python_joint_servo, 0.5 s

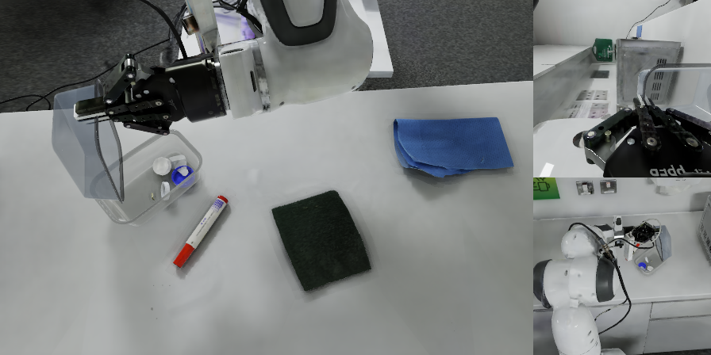R joints 12 10 -17 -122 -96 107 42, 591 -273 227, 21 -98 -6, -3 5 -100, 3. Camera 845 -60 552, -46 0 -89, 0 100 0
arm.servo_j([0.215, 0.180, -0.294, -2.132, -1.669, 1.864, 0.740])
arm.gripper.move(0.003)

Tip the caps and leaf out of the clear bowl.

arm.servo_j([0.240, 0.217, -0.284, -2.139, -1.698, 1.782, 0.803])
arm.gripper.move(0.000)
